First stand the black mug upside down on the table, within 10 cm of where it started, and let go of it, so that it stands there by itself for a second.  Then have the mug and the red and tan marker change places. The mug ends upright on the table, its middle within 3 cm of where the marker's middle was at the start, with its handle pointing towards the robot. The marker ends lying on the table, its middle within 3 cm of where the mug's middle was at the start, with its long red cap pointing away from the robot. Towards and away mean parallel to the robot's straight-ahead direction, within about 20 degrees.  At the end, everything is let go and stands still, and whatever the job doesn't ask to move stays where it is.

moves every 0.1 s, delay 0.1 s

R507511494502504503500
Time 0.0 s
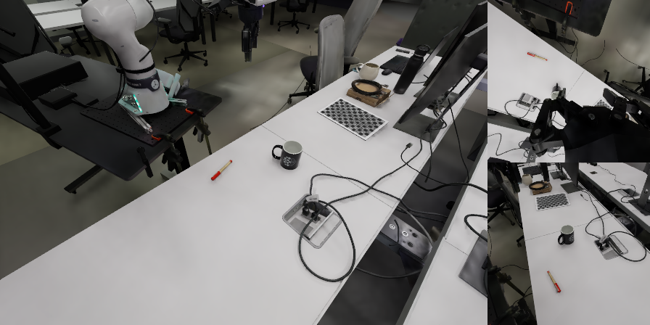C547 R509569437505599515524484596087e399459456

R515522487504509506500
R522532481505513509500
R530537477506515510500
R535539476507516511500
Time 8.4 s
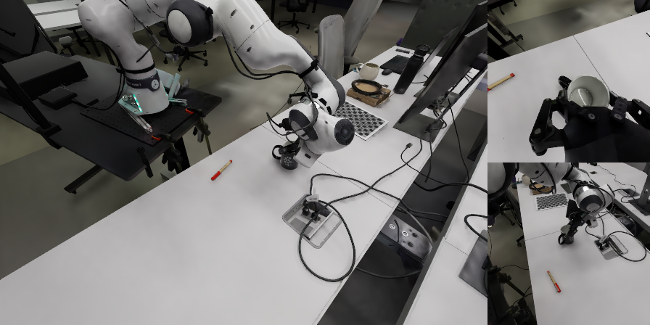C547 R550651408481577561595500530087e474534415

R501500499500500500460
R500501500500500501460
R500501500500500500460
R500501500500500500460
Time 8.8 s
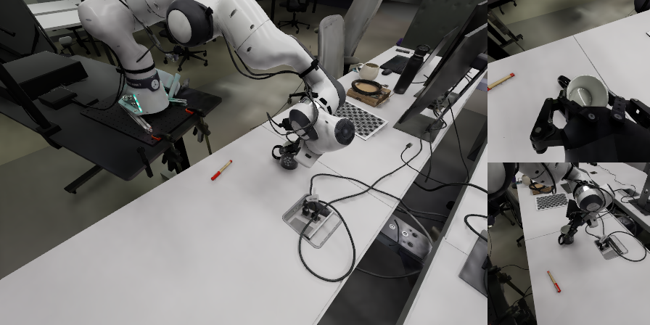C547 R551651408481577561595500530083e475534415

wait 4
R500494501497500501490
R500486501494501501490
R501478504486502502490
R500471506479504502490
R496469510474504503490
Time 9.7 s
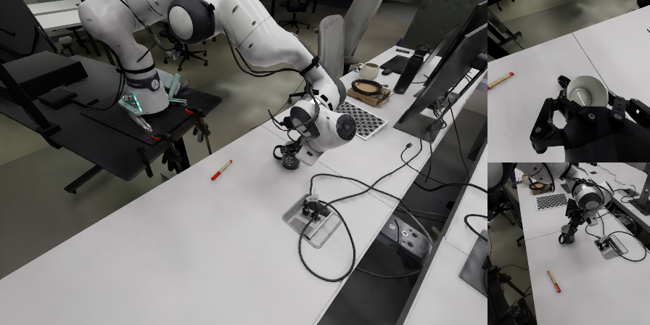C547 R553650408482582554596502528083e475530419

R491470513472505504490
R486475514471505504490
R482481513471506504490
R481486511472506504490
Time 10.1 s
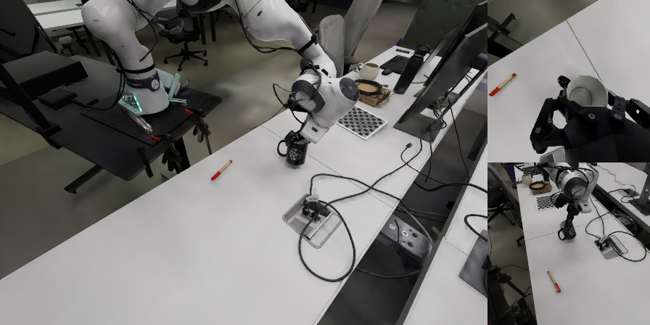C547 R556646411481594530597512523083e477517432

R481488510472506504490
R483490509472506503490
R486491509472506502490
R487493509472505502490
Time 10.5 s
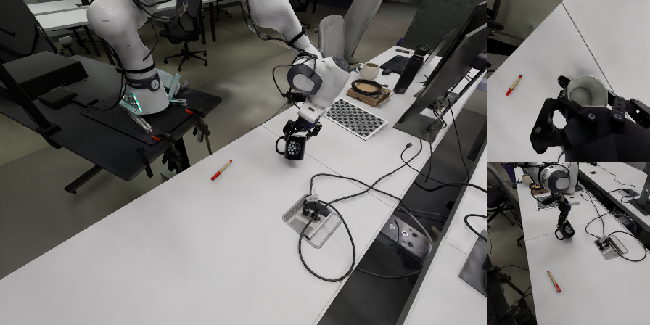C547 R555646414478598503597521513083e478512446

R489495508472505501490
R490497506472505501490
R492500504471505501490
R493505502471505501490
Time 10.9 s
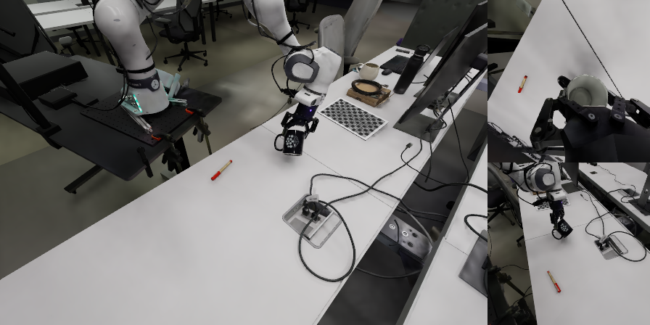C547 R554645419476594477597526502083e478513461

R495508500471505501490
R496511498471505502490
R498511496471505503490
R501512494470504503490
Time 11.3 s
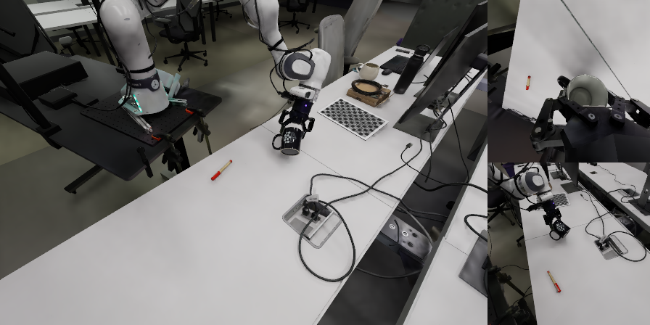C547 R552649421472584454596526490083e478521474

R502512493470504503490
R503512492472504502490
R504511491475503502490
R504512489482502501490
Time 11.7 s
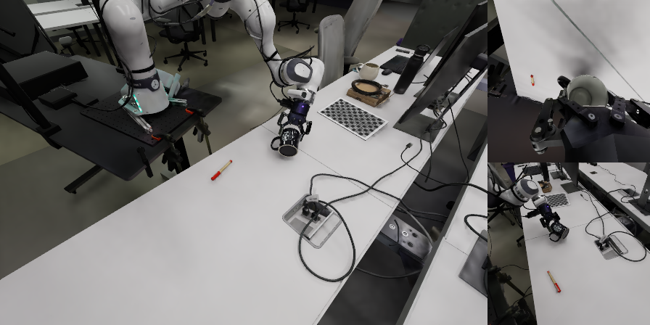C547 R551653422468569435595524479083e478534482

R504511488489501501490
R504507488494500501490
R502504489496501501490
R501503490498501501490
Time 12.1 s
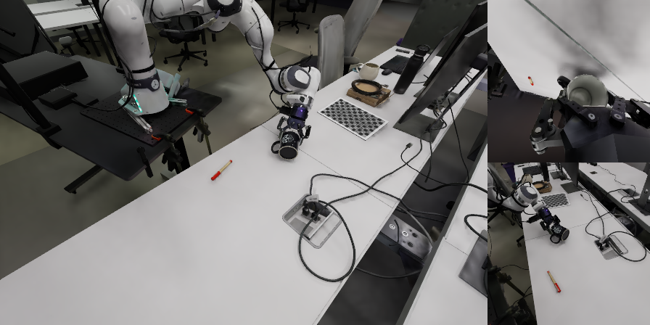C547 R552658422469564430595522478083e478543483

R500501491
R499502491
R498503491
R497504491
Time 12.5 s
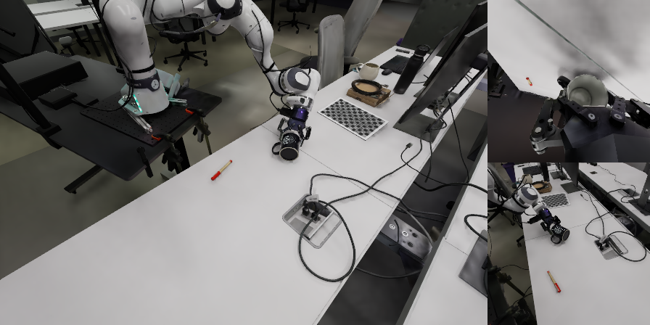C547 R553659421469563429595522478083e478546482

R497505492
R497503492
R497501493
R497500493
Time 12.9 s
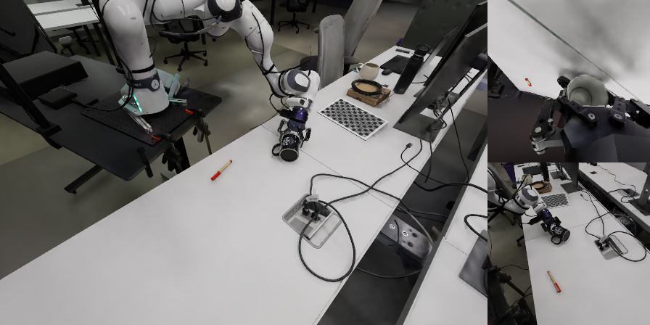C547 R553661421469563429595522478083e478547481

R497500493
R497500494
R498500496
R498500499
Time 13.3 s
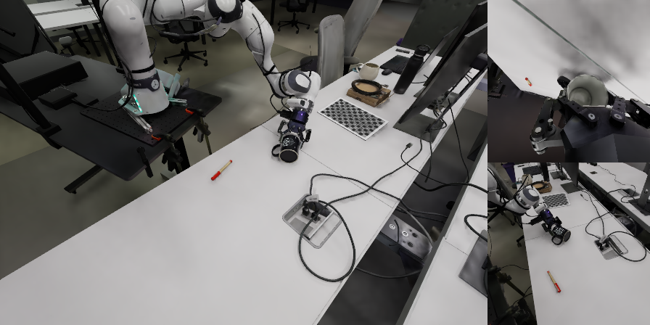C547 R553661419468563429595522477083e479547480

hold
R499500503
R499500503
R499500502
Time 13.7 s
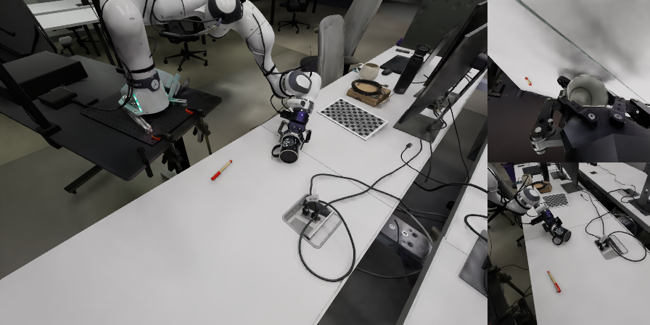C547 R553661419467562429594523476083e479548479

R499500502
R499500502
R499500502
R499500502
R499500502
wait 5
R499500499500500500514
R500500499
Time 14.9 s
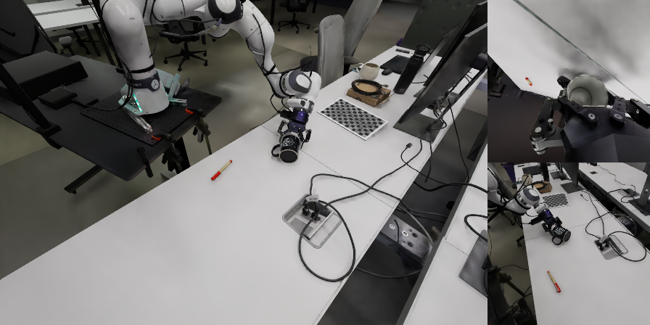C547 R553661419467562429594523476083e479547480

hold
hold
R503487498501501500500
R506474497503501499500
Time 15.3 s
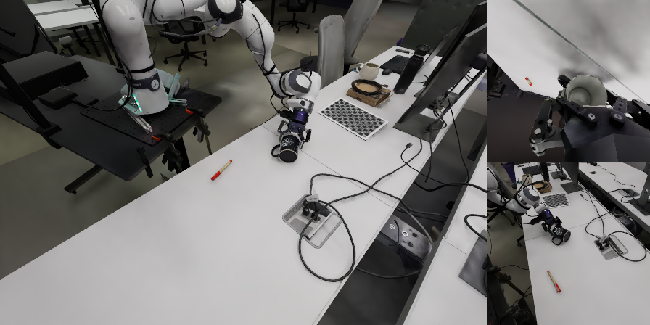C547 R553660419467563429594523476087e479546479

R507468497511503498500
R506467496518504497500
R503475496524505495500
R500484496528506494500
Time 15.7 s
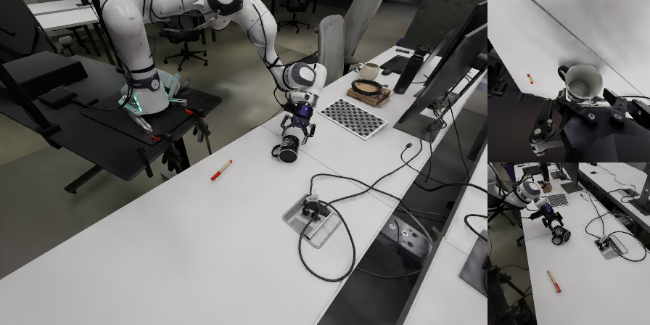C547 R555652419467568435594522475087e479539478

R497491497530506494500
R496495499530506494500
R497496499530505493500
R498497499529505493500
